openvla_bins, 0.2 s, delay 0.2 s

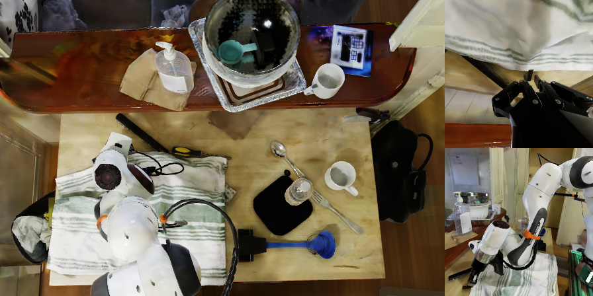R -354 7 1454, -18 -19 97, -91 40 -9, 26. Camera 1445, 0 -24 -97

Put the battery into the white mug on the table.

128 128 128 128 128 128 75
